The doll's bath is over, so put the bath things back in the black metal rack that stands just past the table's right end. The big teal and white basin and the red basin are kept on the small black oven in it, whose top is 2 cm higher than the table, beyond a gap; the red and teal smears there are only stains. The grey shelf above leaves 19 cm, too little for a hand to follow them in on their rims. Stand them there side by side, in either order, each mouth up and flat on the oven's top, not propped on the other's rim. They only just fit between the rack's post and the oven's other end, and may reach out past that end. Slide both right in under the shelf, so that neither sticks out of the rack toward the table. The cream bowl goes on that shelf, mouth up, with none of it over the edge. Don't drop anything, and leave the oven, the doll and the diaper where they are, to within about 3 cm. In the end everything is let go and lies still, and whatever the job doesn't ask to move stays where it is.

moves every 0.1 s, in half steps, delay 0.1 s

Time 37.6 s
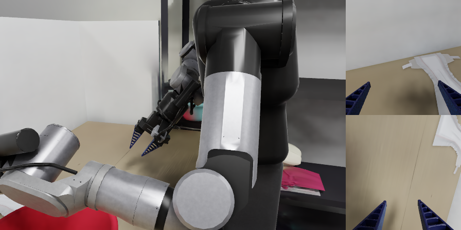C518 R469606465440579489421439493049e524531530 L389577376415526547549502587103e513563333

R493492445497484499507e482512483
R493492431497476497507e474510479
R489486418495474497500
R496492447497484499500
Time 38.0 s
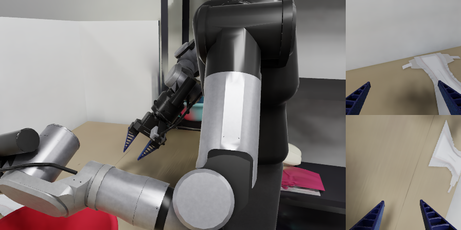C518 R466604454443580481422440482055e519532526 L389577376415526547549502587103e513563333

R497490444497482499506
R497490430497476499506
R494486416496474499500
R500492446497484499500
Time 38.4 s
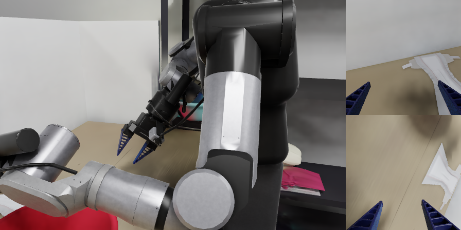C518 R464602441448580472425441470060e511531520 L389577376415526547549502587103e513563333

R500488446497482499500
R501488430499476498500
R496482415497474499500
R501490443497482499500
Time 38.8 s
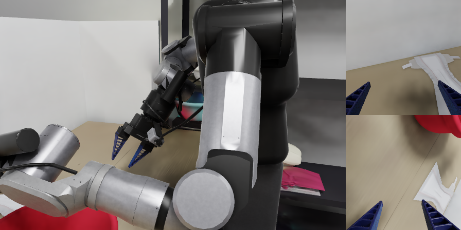C518 R463600431452581466429441461060e506530516 L389577376415526547549502587103e513563333

R500490446497482499500e484504476
R504490432499476498500e477502465
R499480416497474499500
R502488445497484499500
